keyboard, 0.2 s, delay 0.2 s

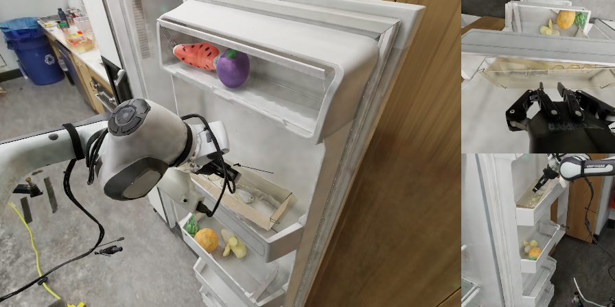R -18 489 486, 42 80 42, -74 4 67, 41. Camera 915, -2 65 76, 100 3 0

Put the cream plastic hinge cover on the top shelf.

> f1
